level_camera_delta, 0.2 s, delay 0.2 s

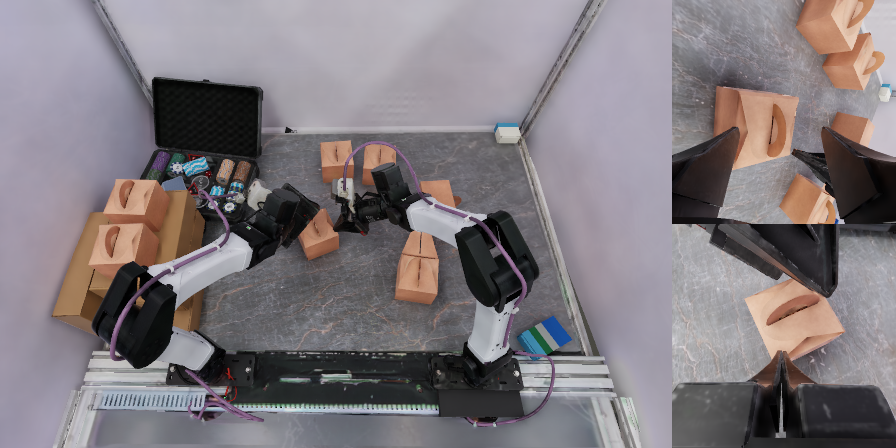R -18 846 475, -89 45 3, 4 1 100, 0. L -100 822 490, 13 63 76, 64 -64 43, 84. Camera 952, -2 87 50, 100 2 0

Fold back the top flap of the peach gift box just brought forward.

R499514499501499501500 L502501501504500498501
